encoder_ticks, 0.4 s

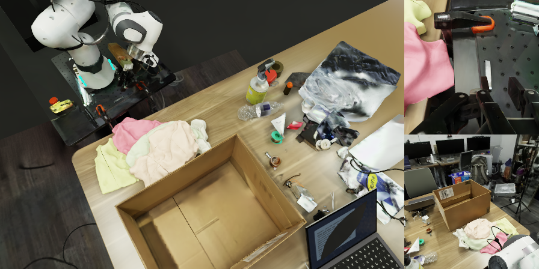R joints 23 -7 26 -174 -27 130 -14, 149 52 129, -4 -64 -76, -100 5 1, 26. Camera 931 -125 1059, -35 29 -89, 63 78 0
2312,1972,2347,72,1740,3530,1888,26

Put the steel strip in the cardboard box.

2278,2018,2340,66,1659,3570,1947,25
